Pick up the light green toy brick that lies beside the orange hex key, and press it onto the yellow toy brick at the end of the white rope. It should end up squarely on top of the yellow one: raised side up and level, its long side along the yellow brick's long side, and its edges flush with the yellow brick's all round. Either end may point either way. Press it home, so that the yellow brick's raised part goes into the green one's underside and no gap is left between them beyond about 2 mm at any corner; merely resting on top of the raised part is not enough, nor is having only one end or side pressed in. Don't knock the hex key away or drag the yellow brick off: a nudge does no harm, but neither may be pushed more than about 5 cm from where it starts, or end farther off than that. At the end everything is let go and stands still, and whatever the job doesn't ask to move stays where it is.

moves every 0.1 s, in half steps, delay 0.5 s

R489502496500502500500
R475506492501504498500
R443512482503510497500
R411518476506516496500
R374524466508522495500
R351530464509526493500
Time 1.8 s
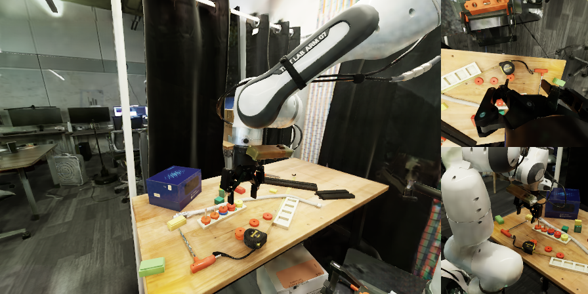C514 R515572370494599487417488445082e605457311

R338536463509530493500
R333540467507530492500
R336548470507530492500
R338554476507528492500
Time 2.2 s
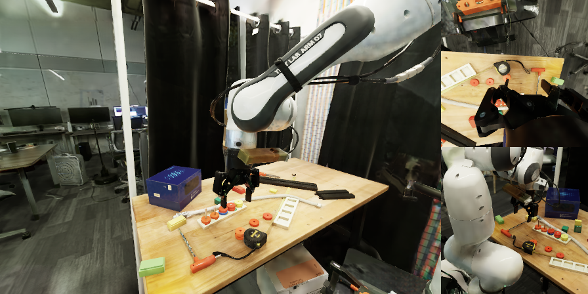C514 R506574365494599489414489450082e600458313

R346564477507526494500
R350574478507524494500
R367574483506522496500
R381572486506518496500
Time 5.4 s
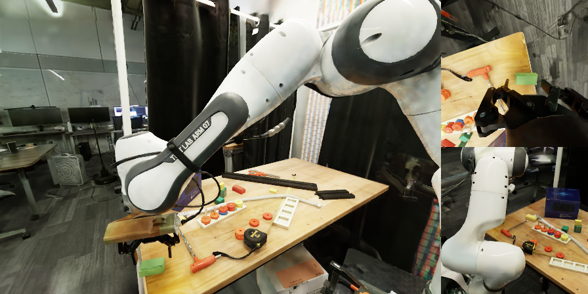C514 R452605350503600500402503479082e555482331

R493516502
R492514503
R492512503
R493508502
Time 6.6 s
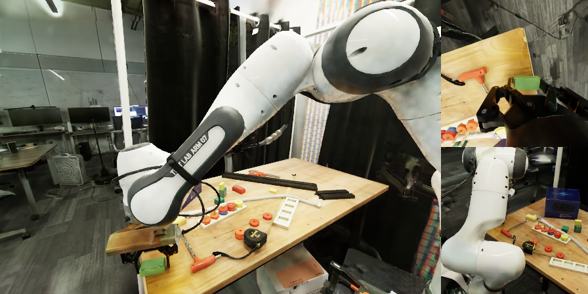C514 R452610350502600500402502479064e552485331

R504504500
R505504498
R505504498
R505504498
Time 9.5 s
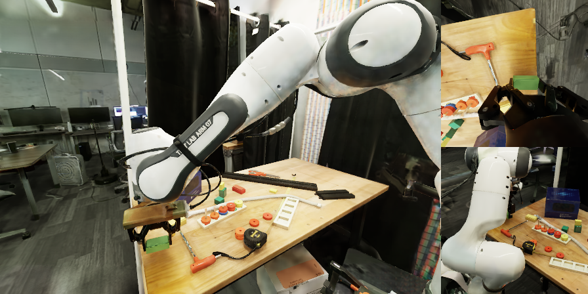C514 R452601365499600503407500464064e556482335

R505490564493470497490
R502490555493476497490
R501492548493478497490
R498492538493480497490
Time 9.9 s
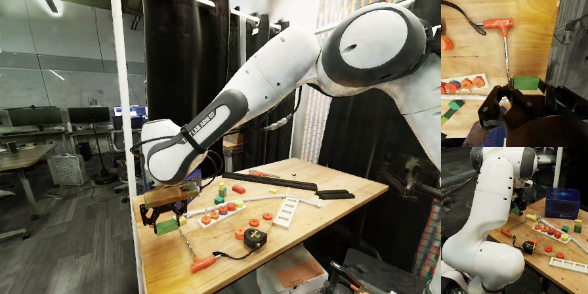C514 R455598376499600503412500453064e558482338

R496492533493482497490
R495490528493484497490
R497490525493486497490
R496488520494488498490
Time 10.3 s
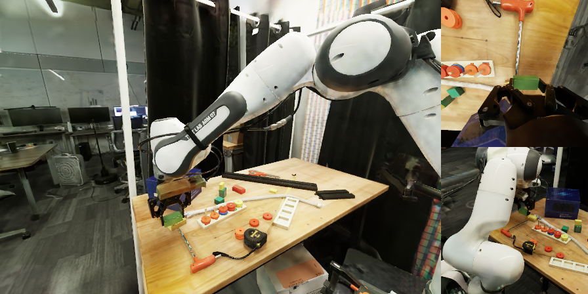C514 R457598386499600503418501443064e559484342

R496488511494490498490
R496486509494492498490
R498488512494490498490
R501488515494490498490
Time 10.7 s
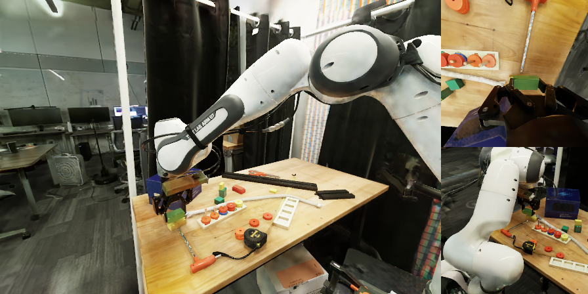C514 R457599393499600502422501437064e558486344

R501488515494490498490
R500488511494492498490
R498486506494494498490
R497484501494494498490
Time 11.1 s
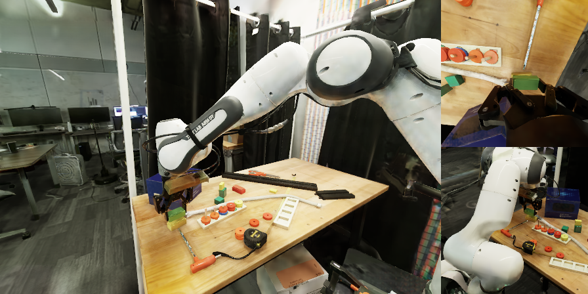C514 R457600395499600502424501435064e558487346

R496484499494494498490
R498484499494494498490
R498484499494496498490
R497486501494496498490
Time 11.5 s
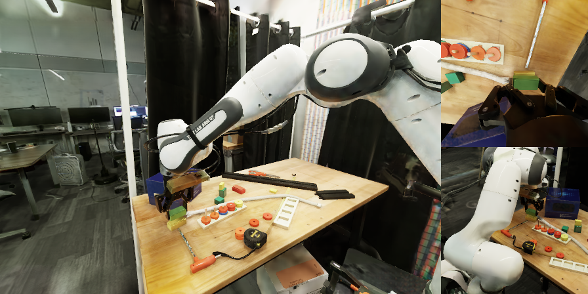C514 R457600397499600502425501434064e558488346

R499492502
hold
R499502497
R498504495
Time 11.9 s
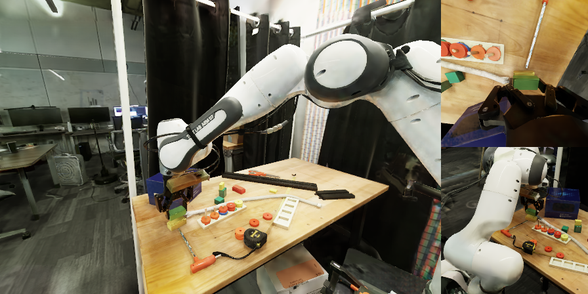C514 R457599396499600501426501433064e558488347

R500502496
hold
hold
hold
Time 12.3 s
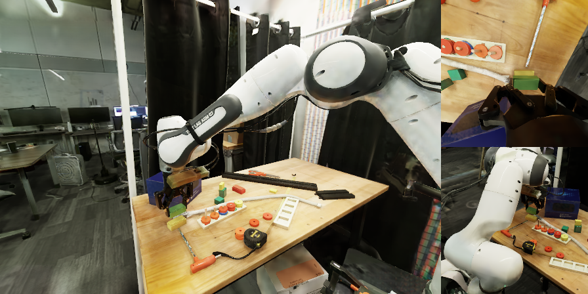C514 R457598397500600500427500432064e558488348

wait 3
R501508496500498500490
R502516494500496500490
R500520494500494500490
R500524494
R500526496
R499524497
R496522499
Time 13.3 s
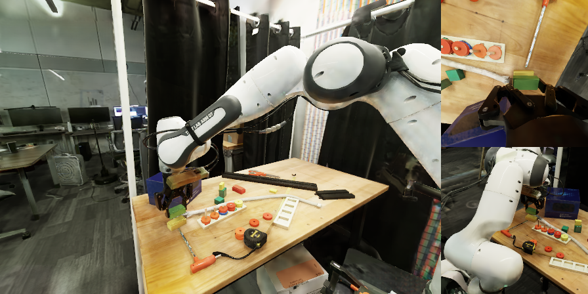C514 R457599397500600500427500432064e558489348

R496520500
R494520500
R496518500
R496514500
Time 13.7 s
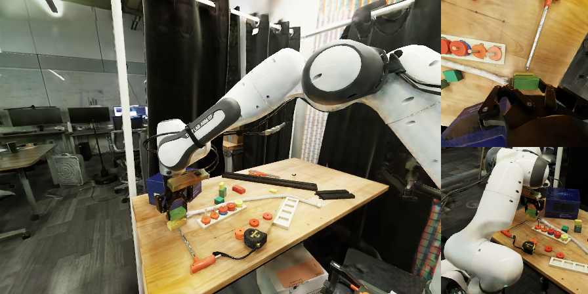C514 R458601396501600499428500431064e557490349

R496512500
R495508502
R495508502
R497508501
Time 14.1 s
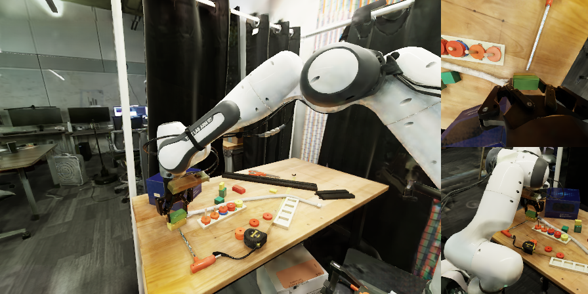C514 R458603396501600498428500431064e557490349

R500506500
R502504501
R504504501
R504504500
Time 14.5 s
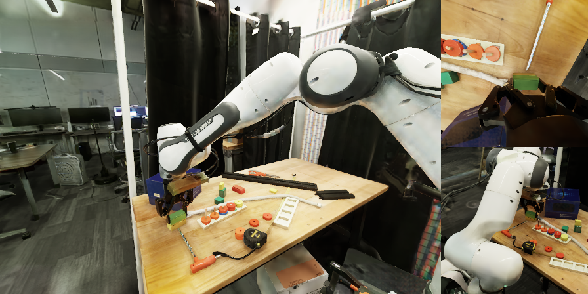C514 R457604396501600498428499431064e557491349

R504504500
R504504500
R504504500
R504504500
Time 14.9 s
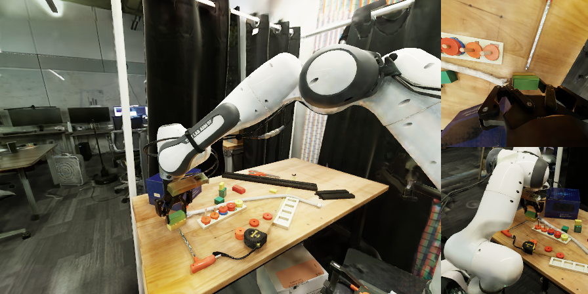C514 R457604396500600499428499430064e557491349

R504504500
hold
hold
hold
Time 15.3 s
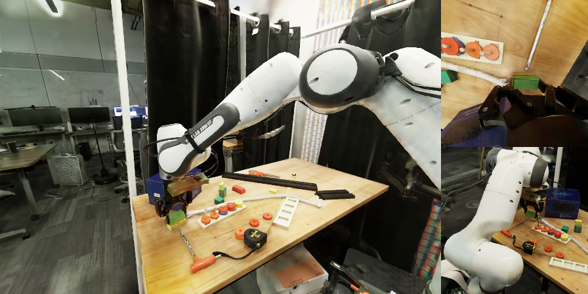C514 R457604396500600499429499430064e557491349

R504504500
R504506500
R504506500
R507506498
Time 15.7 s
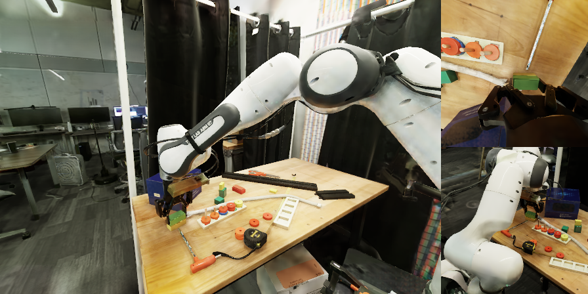C514 R457605396500600500429500430064e557491349

R507506498
R507504498
R504500500
R504500500
R504500500
R504500500
R504500500
R504500500
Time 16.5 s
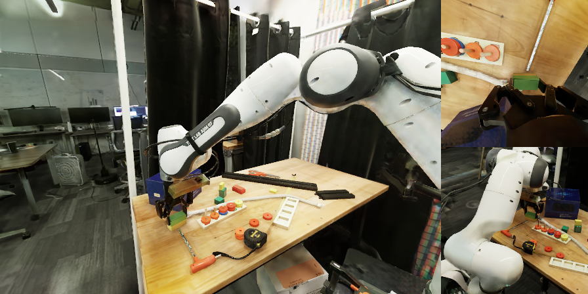C514 R457605396500600500429500430064e557491349

R504500500
R504500500
hold
hold
hold
hold
R502506501
R502510501
R502516501
R500522500
R500524500
R500528500
R500528500
R500528500
R500514500
R498502499
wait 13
R500502500500500500518
R498502499500500500518
R498502499500500500518
R495498502499500502513
R485488505500500504505
R483484506
R483484506
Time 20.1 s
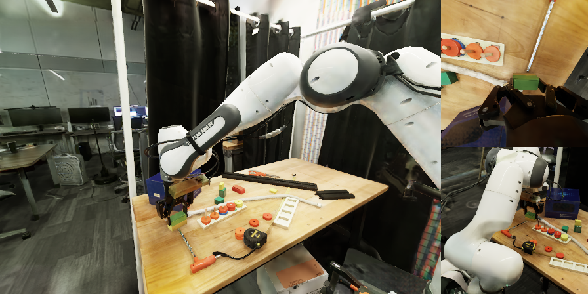C514 R458606396500600500429500430066e557490349

R486488503
R491492501
R495496496
R498500495
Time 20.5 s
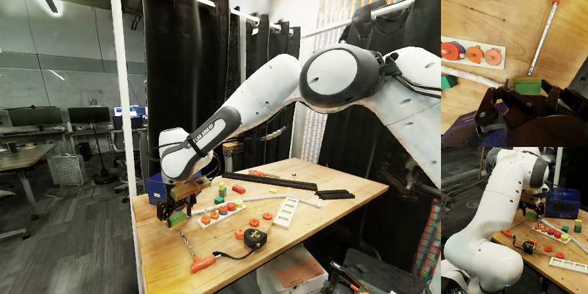C514 R459607395501600499429501430082e557491349

hold
R501488498
R503474499
R503442499
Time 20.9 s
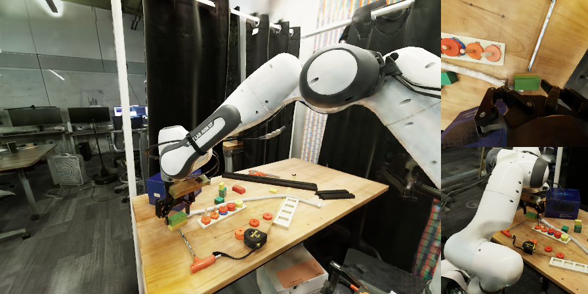C514 R458606396500600500429500430082e557491349

R505414498
R508412495
R511422494
R514452492
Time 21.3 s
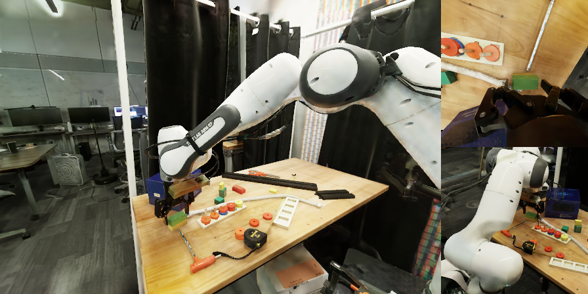C514 R457605396499600500429500430082e557490348

R514478492
R512496492495498496500
R512502492495498496500
R511502494
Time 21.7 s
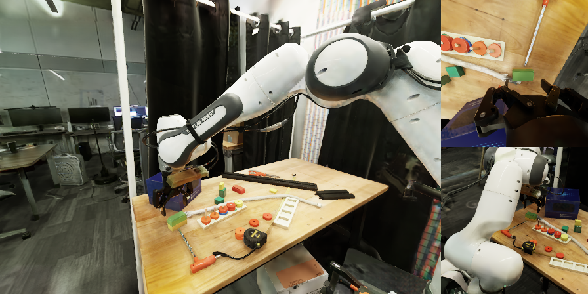C514 R456595397498600501428499430082e559487347

R508500495
R505500498
hold
hold
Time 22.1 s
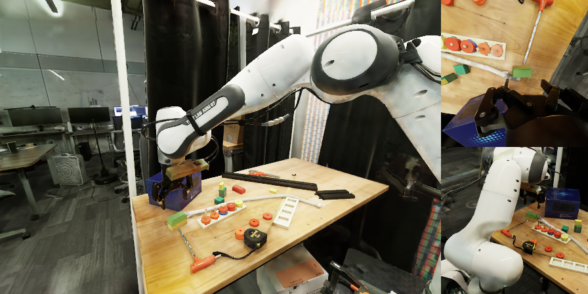C514 R457591396498600501428500430082e560485346

hold
hold
hold
hold
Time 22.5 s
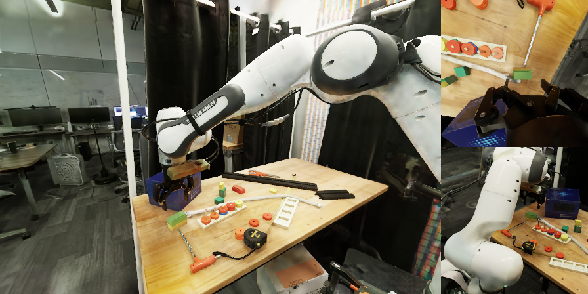C514 R458591396500600499429499430082e560485346

hold
hold
hold
hold
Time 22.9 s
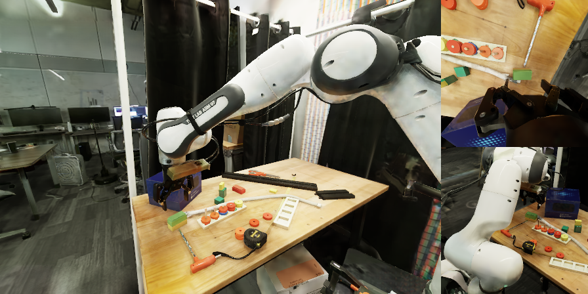C514 R458591396500600499429499430082e560485346

hold
hold
hold
hold
